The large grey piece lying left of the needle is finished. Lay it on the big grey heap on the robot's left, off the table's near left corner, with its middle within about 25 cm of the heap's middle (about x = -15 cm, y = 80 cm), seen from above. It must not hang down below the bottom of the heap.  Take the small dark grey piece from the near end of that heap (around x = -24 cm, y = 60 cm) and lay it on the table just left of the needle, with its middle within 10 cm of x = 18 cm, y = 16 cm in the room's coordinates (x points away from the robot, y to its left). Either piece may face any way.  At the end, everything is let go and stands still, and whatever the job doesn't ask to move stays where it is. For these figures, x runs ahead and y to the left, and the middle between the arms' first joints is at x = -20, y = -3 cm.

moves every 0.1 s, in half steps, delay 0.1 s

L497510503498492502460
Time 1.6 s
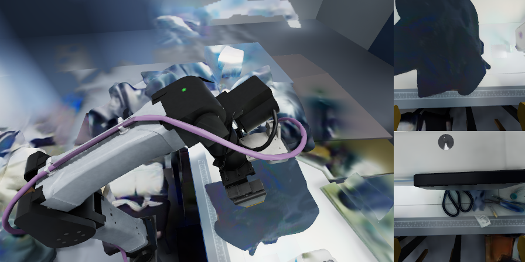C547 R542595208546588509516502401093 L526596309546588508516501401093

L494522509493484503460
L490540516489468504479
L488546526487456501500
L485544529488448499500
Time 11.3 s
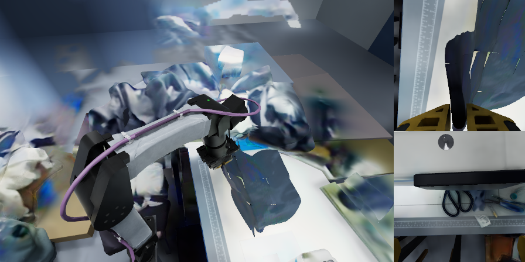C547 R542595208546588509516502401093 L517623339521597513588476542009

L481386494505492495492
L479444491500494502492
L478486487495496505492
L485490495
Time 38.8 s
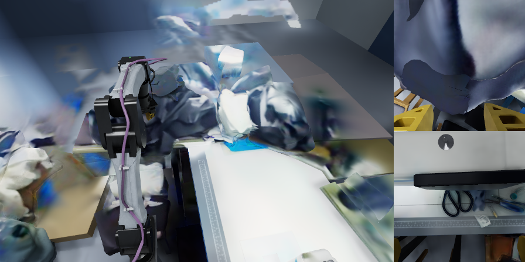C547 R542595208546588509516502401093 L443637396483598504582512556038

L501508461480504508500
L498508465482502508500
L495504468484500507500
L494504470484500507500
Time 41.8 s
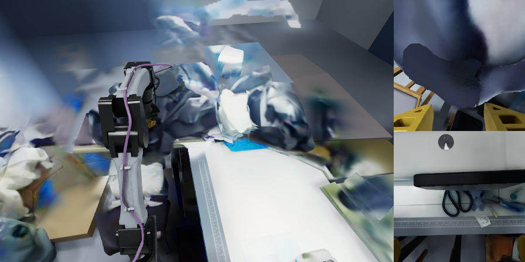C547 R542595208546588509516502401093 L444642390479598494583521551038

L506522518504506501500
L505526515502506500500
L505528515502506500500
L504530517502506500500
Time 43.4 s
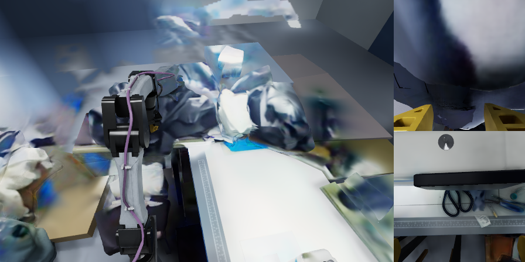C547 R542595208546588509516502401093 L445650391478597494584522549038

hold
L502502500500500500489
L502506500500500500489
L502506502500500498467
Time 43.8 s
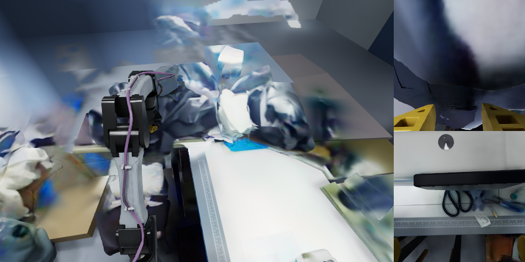C547 R542595208546588509516502401093 L444650391477597494584523549028

L505506503501500496472
L505506503501500496485
L505506503501500496488
L505506503501500496488
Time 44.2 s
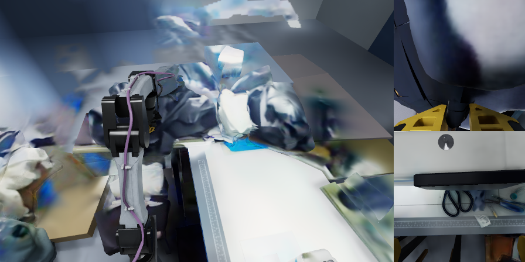C547 R542595208546588509516502401093 L444650391477597494584523549013

L505506503501500496488
L505484503508500494490
L506460501512502491490
L508416500523502487490
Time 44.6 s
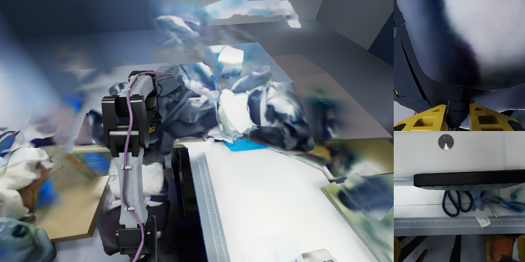C547 R542595208546588509516502401093 L444650391478597494584522549013

L513376499533504481490
L509338498541506481490
L503320495543506481490
L501360494534504487490
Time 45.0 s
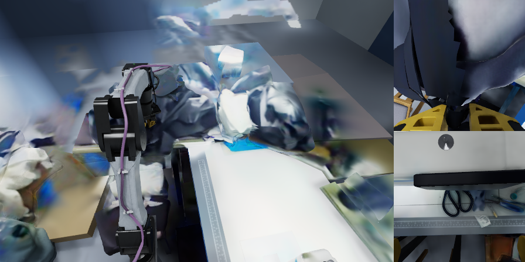C547 R542595208546588509516502401093 L447635392488599508587507550013

L502364490532506487490
L505364485530506484490
L503386488525506487490
L501408488522504493490
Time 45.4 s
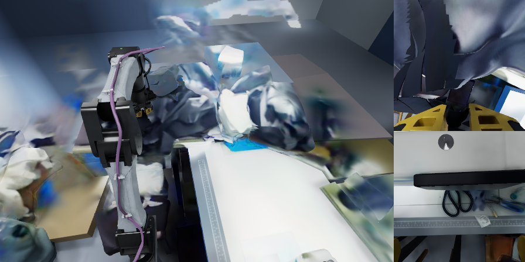C547 R542595208546588509516502401093 L447621393495598520587494549013

L502436482513504497490
L501452486510502500490
L500454492512502501490
L497454495512502501490
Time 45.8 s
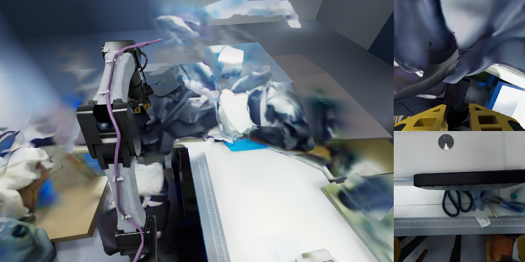C547 R542595208546588509516502401093 L447619391497598520587493548013

L497454495512502501490
L497462495512500501490
L497480495506500501490
hold
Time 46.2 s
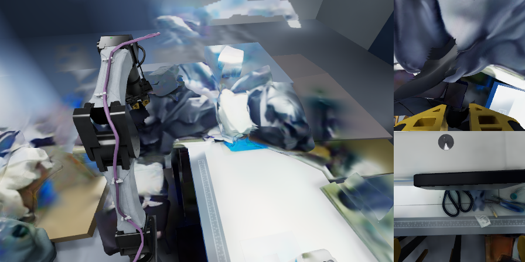C547 R542595208546588509516502401093 L447611390497596527588490547013

L500512502
L499514504
L499514504
L499514506
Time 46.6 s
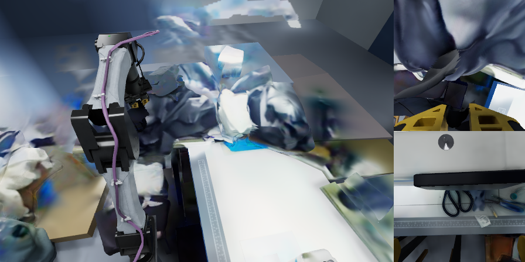C547 R542595208546588509516502401093 L447611390497596527588490547013

L499514506
L499514504
L499514504
L499512504
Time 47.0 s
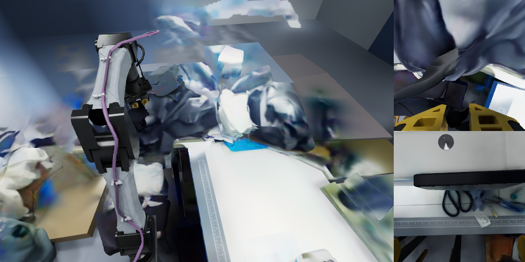C547 R542595208546588509516502401093 L447611390497596526588490547013

L499510504
L500506502
hold
hold
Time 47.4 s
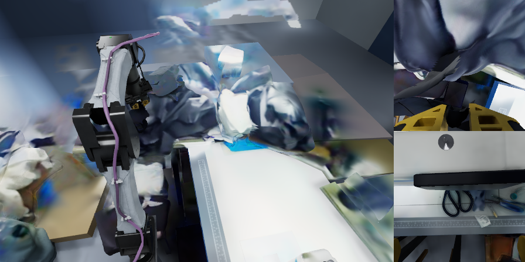C547 R542595208546588509516502401093 L447613390497597525588491547013

hold
L525496497502504498490
L553492493503506497490
L576490489505510495490
L595480487510512494490
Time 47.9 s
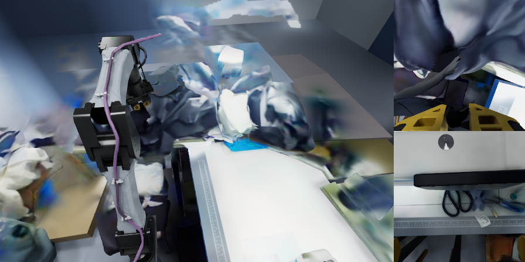C547 R542595208546588509516502401093 L452615389498597522589492544013

L600468484514510493490
L574456488518506494490
L572452490520504492490
L577458487518504492490
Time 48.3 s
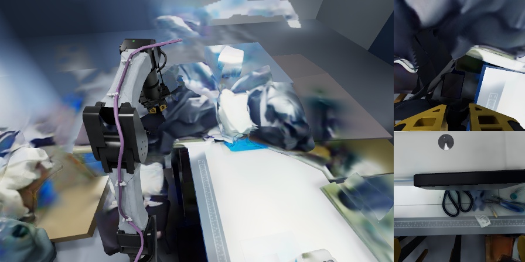C547 R542595208546588509516502401093 L464615387501597522592490538013

L590464481517508489490
L575466484514506491490
L572468481514504491490
L575470478517504489490
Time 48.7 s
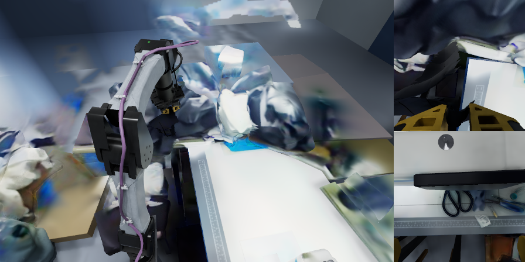C547 R542595208546588509516502401093 L477615385504597524594488532013

L585472470517506489490
L571468475517504489490
L568468479512502491490
L569476475506500493490
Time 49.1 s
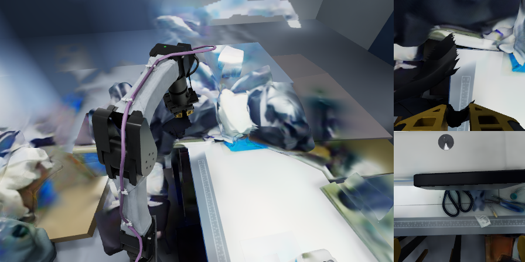C547 R542595208546588509516502401093 L489615381508597525595485526013

L579482467501500494490
L568484470
L563492467497498495490
L559500464494498499490
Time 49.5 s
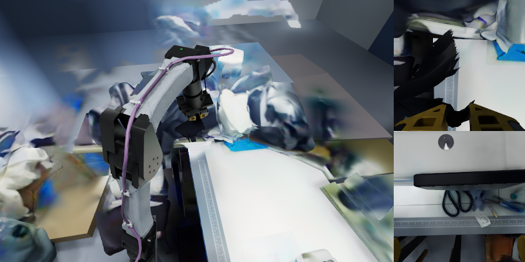C547 R542595208546588509516502401093 L501615376511596524596483523013

L569508458492498500490
L557508466492498500490
L555514463492498500490
L552516461492496500490
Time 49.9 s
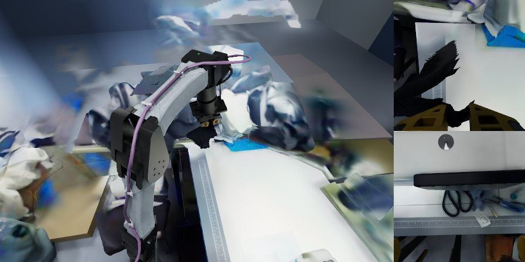C547 R542595208546588509516502401093 L511618371512597519597484521013

L561520450492498500490
L551522456491498502490
L548532451489498504490
L546540451487498503490
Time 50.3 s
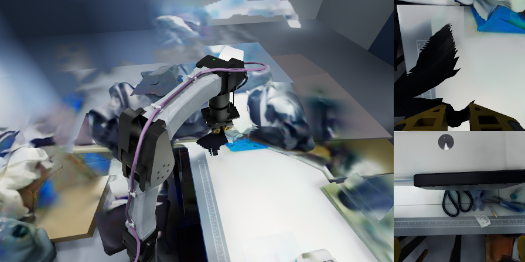C547 R542595208546588509516502401093 L520620364512598516597485519013

L554546444487498503490
L547536455489500502490
L549536456492498500490
L550538452494498501490
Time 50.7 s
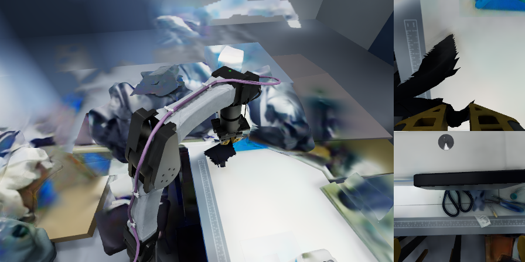C547 R542595208546588509516502401093 L526626357510599510598489518013

L554546443493498503490
L546538451
L544540452496496501490
L542544452495494503490
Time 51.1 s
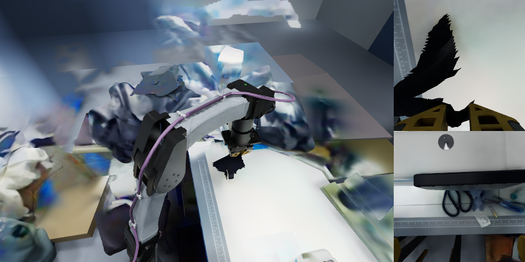C547 R542595208546588509516502401093 L534632348508599507598491516013

L546550443495496505490
L538542451497496503490
L534544448497496503490
L532546450497496503490
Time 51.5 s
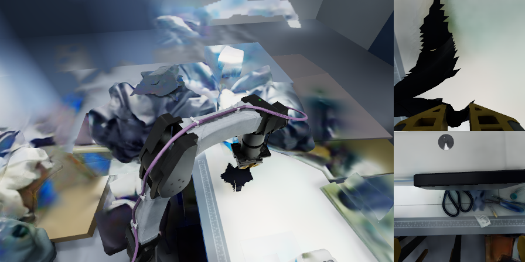C547 R542595208546588509516502401093 L540638340507600505599493515013

L534554440497496505490
L528546451497496505490
L528548447496496507490
L528546447496496507490
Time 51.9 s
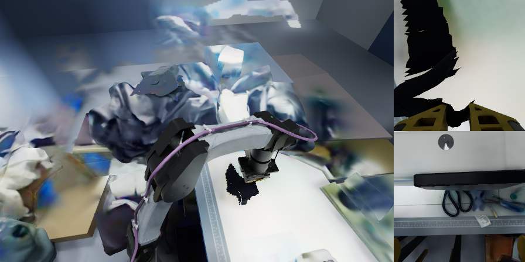C547 R542595208546588509516502401093 L545645332504600502599495514013

L531554437496498507490
L523546444496498507490
L521546441496496507490
L522544439497496505490
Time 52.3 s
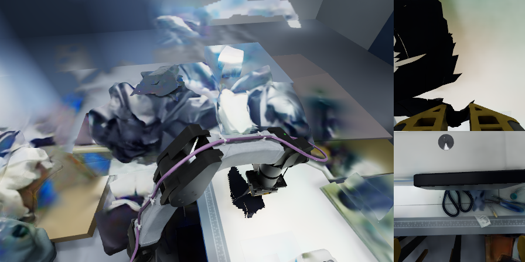C547 R542595208546588509516502401093 L550652324502600501599498512013

L524550430497496505490
L518544438496496507490
L518544438497494505490
L516540440499492504490
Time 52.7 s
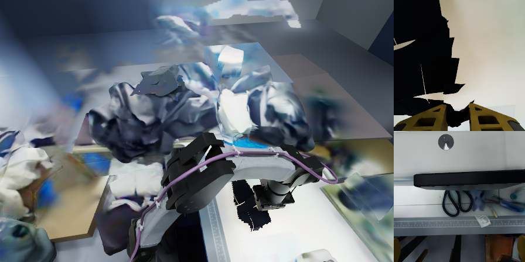C547 R542595208546588509516502401093 L554658314500600500599500511013

L514538438500494502490
L512536439499494504490
L508530455499494504490
L504526464499492504490
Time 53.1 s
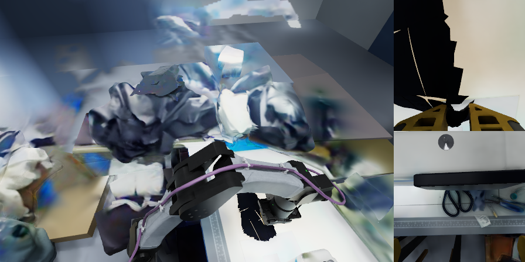C547 R542595208546588509516502401093 L557662306500600500599500511013

L501522469499494504490
L499520469499496504490
L494520470499496506490
L494520472499496506490
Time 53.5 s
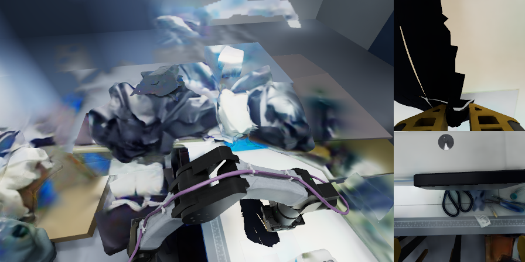C547 R542595208546588509516502401093 L559664303501600500599499512013

L492520474499496506490
L492520472499496506490
L492518474499496506490
L490516479499496506490
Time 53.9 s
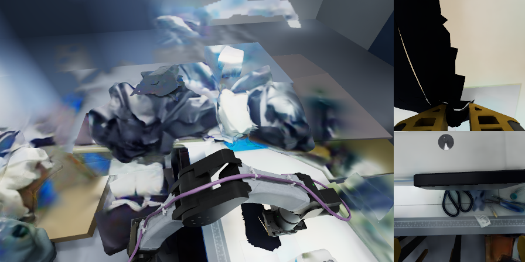C547 R542595208546588509516502401093 L559665300502600500599498513013

L489514485499496506490
L488514489498498508490
L488514489498498508490
L488512489498498508490
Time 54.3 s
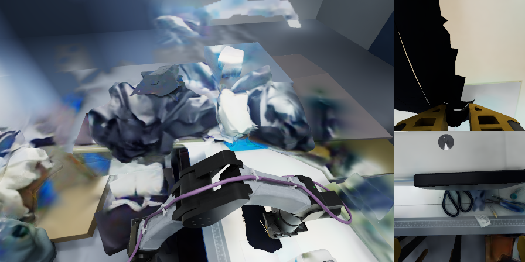C547 R542595208546588509516502401093 L559666300501600500599499513013

L488510489499498506490
L490504491
L491502494
L494500499
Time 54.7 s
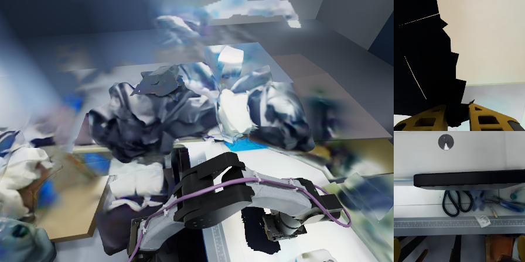C547 R542595208546588509516502401093 L559667299500600500599500514013

L494500499
L494500499
L494500499
L494500501
L494500501
L496500499
hold
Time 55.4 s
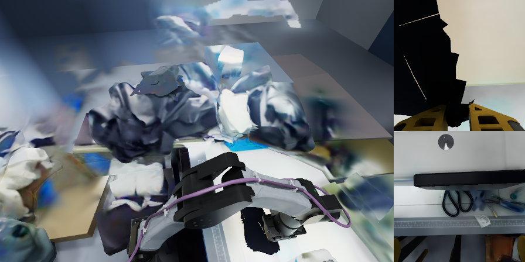C547 R542595208546588509516502401093 L558667298499600500599501514013

hold
hold
hold
L502498500500500500528
L502498500500500500528
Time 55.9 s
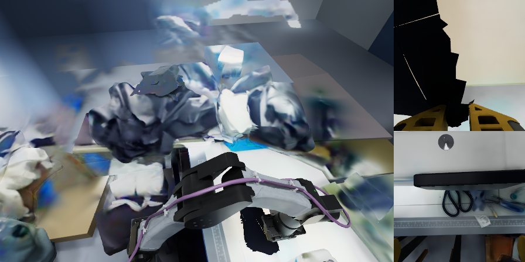C547 R542595208546588509516502401093 L558667298498600500599502514019

L502498500500500500521
hold
hold
hold
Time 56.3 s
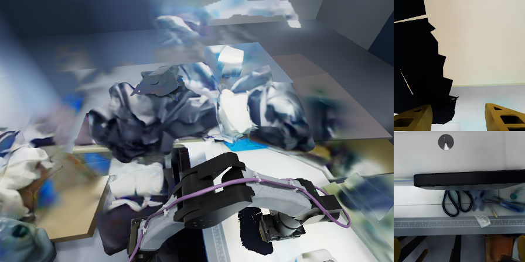C547 R542595208546588509516502401093 L558667298498600500599502514039

L501476504
L501454506
L499414512
L498380518
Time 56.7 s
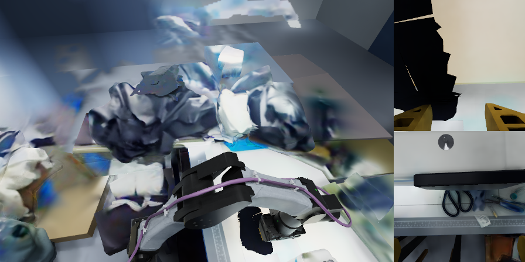C547 R542595208546588509516502401093 L557664298496600499599504514039

L496356520501500494500
L487342522501502494500
L483376521
L478416516
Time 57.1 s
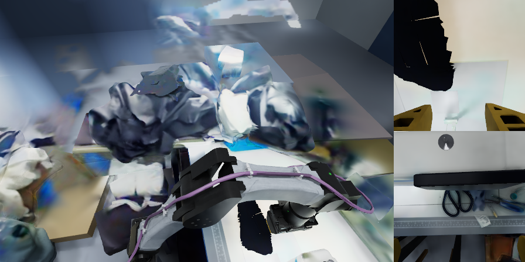C547 R542595208546588509516502401093 L559646300498600500599502515039

L477454509
L486468509
L496470509499502494500
L500470510500502492500
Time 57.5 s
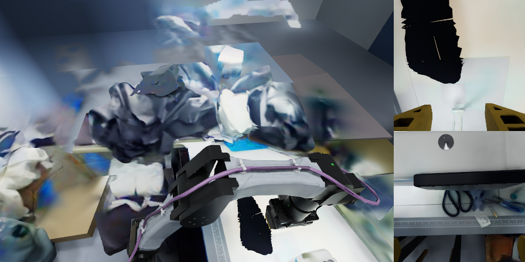C547 R542595208546588509516502401093 L556644300494600499599506514039

L502470509500502490500
L505474507502500490500
L505482503502500492500
L504494501
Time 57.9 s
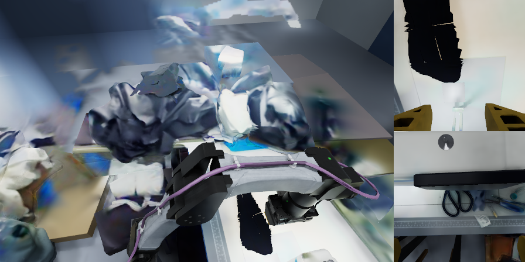C547 R542595208546588509516502401093 L556641301498600500599502514039

L504502501
L504504501
L504504501
L504504501
L504504501
L504504501
L504504501
L504504501
L504504501
L504504501
L504504501
L504504501
L502504500
hold
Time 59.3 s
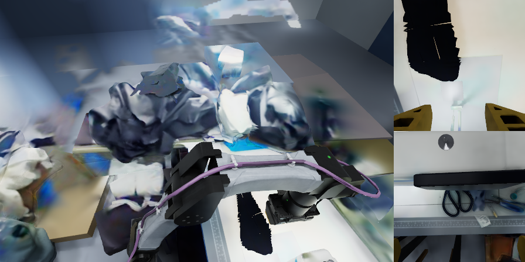C547 R542595208546588509516502401093 L556640301499600500599501514039

hold
hold
hold
hold
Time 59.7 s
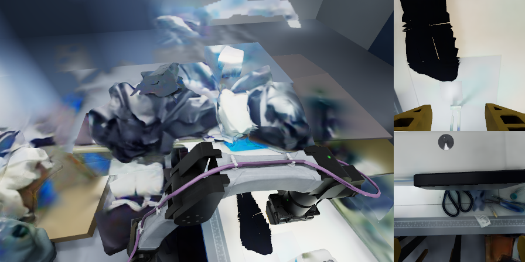C547 R542595208546588509516502401093 L557640301499600500599501514039

hold
hold
hold
hold
